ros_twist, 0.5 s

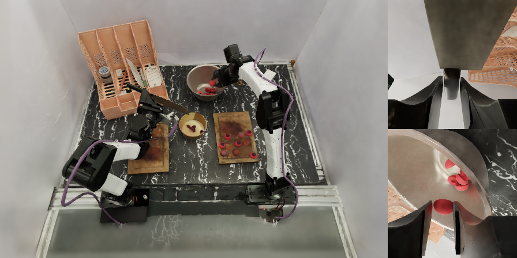R 525 -108 122, 45 19 -87, -81 -31 -49, 29. L 379 209 230, 99 -16 4, 9 31 -95, 22. Camera -203 23 971, 48 -1 -88, -4 -100 -1

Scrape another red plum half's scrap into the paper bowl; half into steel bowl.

right_twist: {linear: {x: -0.004, y: 0.001, z: 0.001}, angular: {x: 0.00, y: 0.00, z: 0.00}}
right_gripper: {position: 0.043}
left_twist: {linear: {x: 0.000, y: 0.000, z: 0.000}, angular: {x: 0.00, y: 0.00, z: 0.00}}
left_gripper: {position: 0.000}
